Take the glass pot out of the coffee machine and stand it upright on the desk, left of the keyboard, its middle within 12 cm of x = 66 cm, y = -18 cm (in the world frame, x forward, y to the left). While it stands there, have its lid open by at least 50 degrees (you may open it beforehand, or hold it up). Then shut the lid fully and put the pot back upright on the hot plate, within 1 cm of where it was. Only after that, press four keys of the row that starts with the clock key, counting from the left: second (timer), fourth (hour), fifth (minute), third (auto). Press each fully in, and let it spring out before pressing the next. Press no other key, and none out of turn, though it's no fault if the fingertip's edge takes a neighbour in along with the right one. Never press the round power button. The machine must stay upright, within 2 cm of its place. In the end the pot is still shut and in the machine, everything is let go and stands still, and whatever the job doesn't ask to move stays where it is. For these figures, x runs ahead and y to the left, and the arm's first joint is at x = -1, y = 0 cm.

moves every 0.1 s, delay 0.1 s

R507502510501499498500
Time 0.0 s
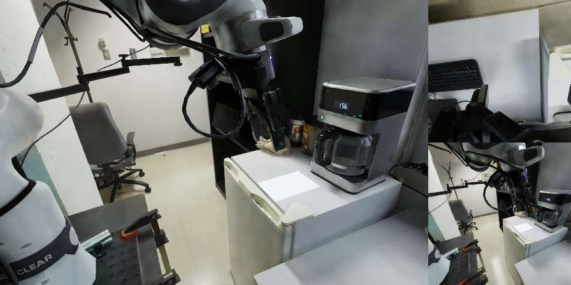C525 R523550341523597492482512598088e401444318

R514503519501499497500
R522506531502498495500
R527507538503498494500
R527507537503499495500
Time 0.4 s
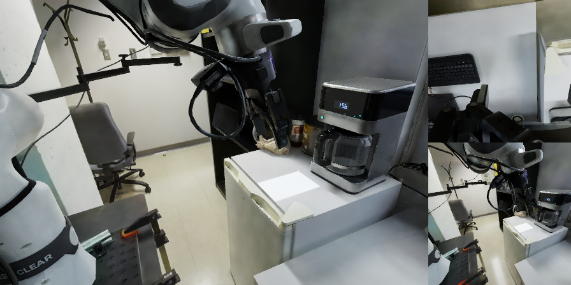C525 R526551346526596494481512597088e404444319

R530507537503499495500
R532506538503499494500
R533506538503498494500
R533507540503498494500
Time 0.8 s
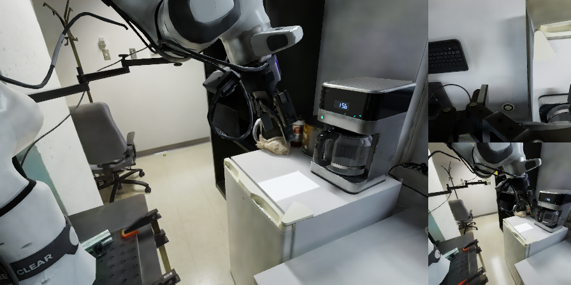C525 R533553357532595498479509597088e412443322

R534507542503498494500
R534507541503499494500
R534507542503498493500
R535507542504498493500
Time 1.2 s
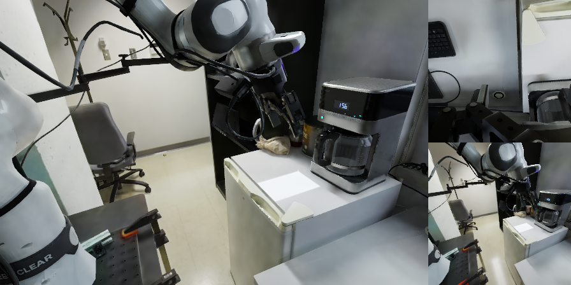C525 R542555368538593501477508597088e421444325

R533507541504498494500
R534507542504498494500
R535507543504498494500
R534507542504498494500
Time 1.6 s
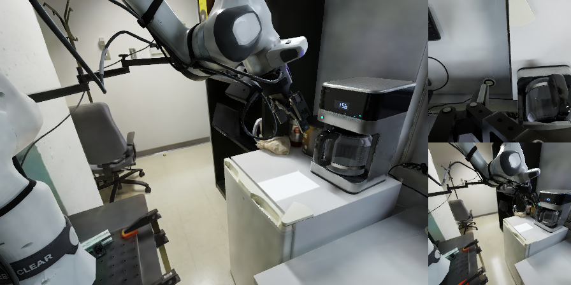C525 R550557379544590506474506596088e431446328

R534508543505498494500
R535508543505498494500
R535507542504498494500
R536507542504498493500
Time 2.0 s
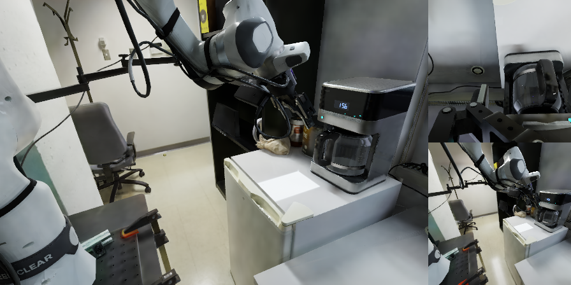C525 R558559391548587511472504596088e441449331

R536507542504498493500
R534507539504498493500
R527505529503499495500
R525504525503499496500
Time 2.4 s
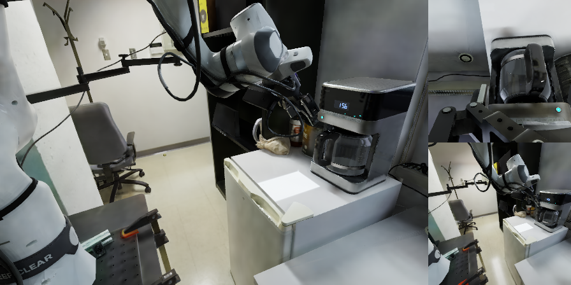C525 R566561402553583515469502595088e449454336

R523502522503499496500
R521500520503499496500
R518501518502499496500
R516501516502500496500
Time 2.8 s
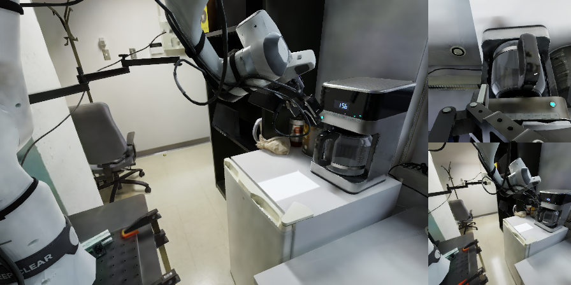C525 R570562408555582518468501595088e454458339

R514500514502500497500
R513500512501500497500
R512499511501500497500
R512499511501500497500
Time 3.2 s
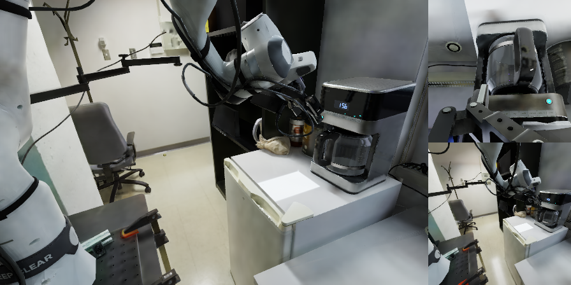C525 R573563411556580519467500594088e456460341

R511500510
R509499508
R508499505
R507498503
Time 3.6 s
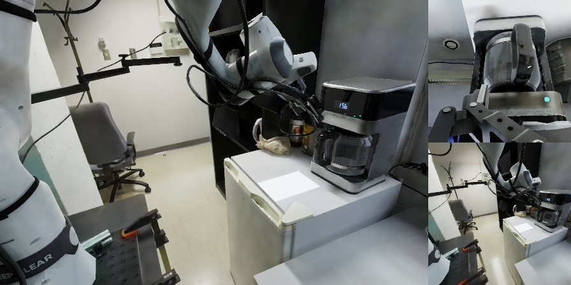C525 R575563413557580520467500594088e457461342

R506498502
R505498502
R505498502
R504499502
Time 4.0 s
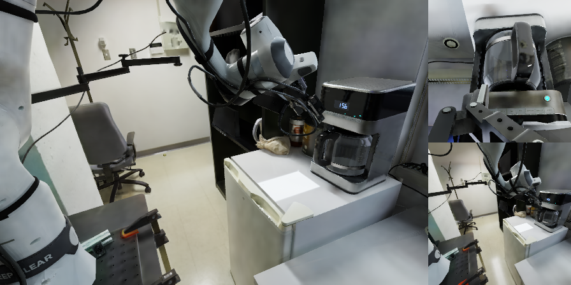C525 R575563413557579520467500594088e458461342

R503499502
hold
hold
hold
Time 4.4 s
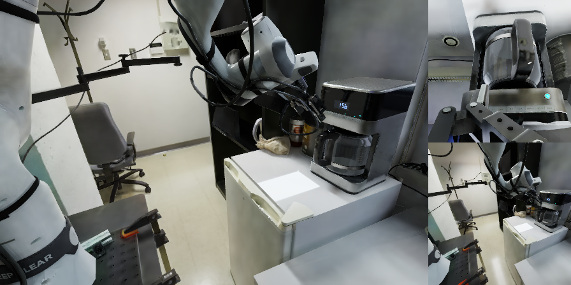C525 R576563414558579520467500594088e458462343

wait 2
R507508505500502502491
R515517510499505504491
R524526516498508507479
R529533521497510509486
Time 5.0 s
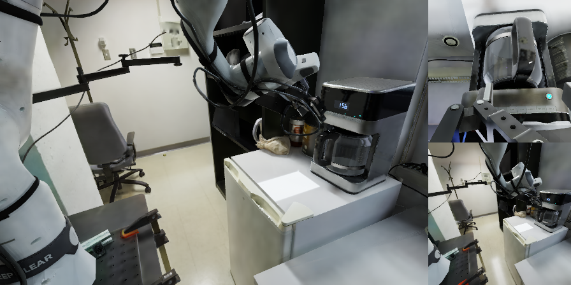C525 R578565415558579519469500595077e460464344

R530532524498510510489
R531535522498508509489
R532537519498506508491
R531538516498505507494
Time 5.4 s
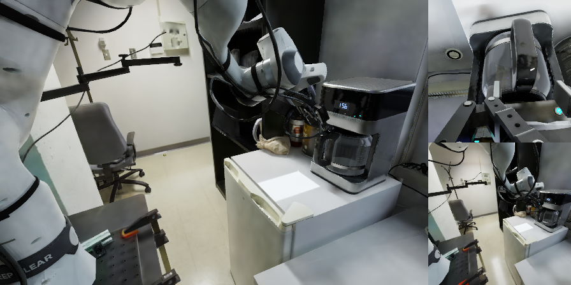C525 R586574420553584512479499598058e468474349

R524530512498503505500
R519527510499502504500
R515523507499501503500
R513520504499500503500
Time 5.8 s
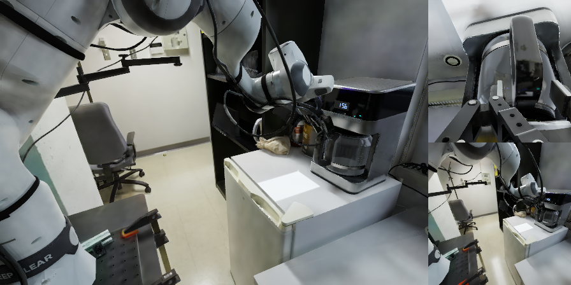C525 R593583423552585510482499598055e474484353

R511518502499500503500
R509515501498500503500
R507512500498500503500
R506510500498500503500
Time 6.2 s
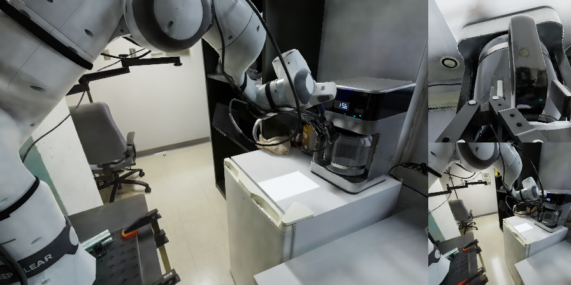C525 R596588424552585510482499598055e477490354

R505510499499500503500
R505510499499500504500
R505510499499500504500
R503507498499500503500
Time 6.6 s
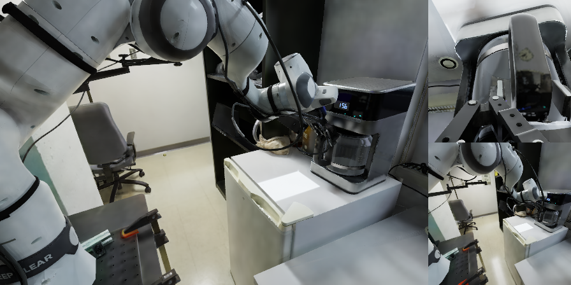C525 R598591425552585510482499598055e478493355

R501505498499500503500
R500503497499500503500
R500501497499500503500
R499501497498500503500
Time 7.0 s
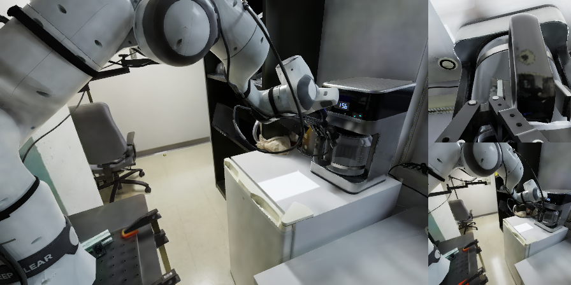C525 R599592425552585510482499598055e479495355

R499501497498500503500
R499501498499500503500
hold
R498501500
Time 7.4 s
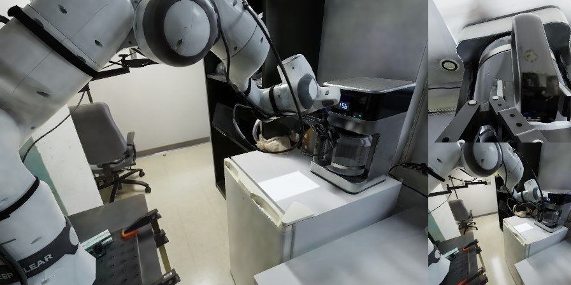C525 R599592424550586509482500598055e479495355

R498501501
hold
hold
hold
